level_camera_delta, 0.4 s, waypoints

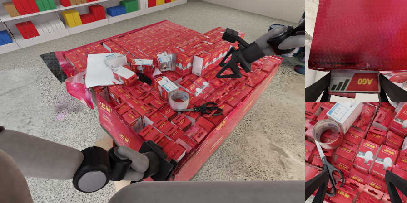R 249 327 469, -58 77 28, 42 -1 91, 77. L 43 462 198, 56 68 47, -70 8 71, 57. Base. Camera 500, -1 73 69, 100 1 0

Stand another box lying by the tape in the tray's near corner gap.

R499500499500499500501 L492500510501499500498 B500499500
